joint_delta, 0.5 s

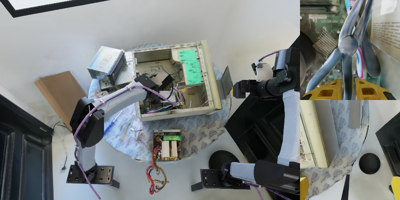R joints -13 78 97 -83 -7 -11, 279 -351 310, 46 3 -89, 2 -100 -2, 93. L joints -45 112 96 -56 -5 38, 326 6 134, 29 -15 -95, -95 -15 -26, 10. Camera -100 18 861, 52 3 -85, 3 -100 -1

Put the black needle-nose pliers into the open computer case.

L516542448600527520490
